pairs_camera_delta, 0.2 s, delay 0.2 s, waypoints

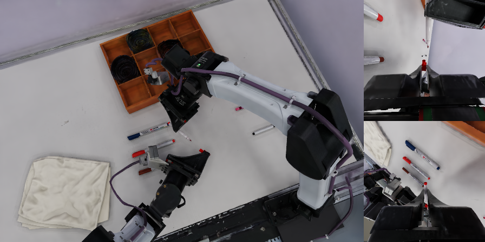R -18 14 694, -46 47 75, 56 -50 66, 8. L 61 102 683, 45 -74 50, 19 -47 -86, 12. Camera 755, 0 -27 -96

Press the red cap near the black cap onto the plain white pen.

R: position x=+0 y=+0 z=+0 rotation rx=-0.3 ry=+0.0 rz=-0.2 grip=-8 | L: position x=+0 y=-1 z=-4 rotation rx=+0.4 ry=+0.1 rz=+0.5 grip=-12
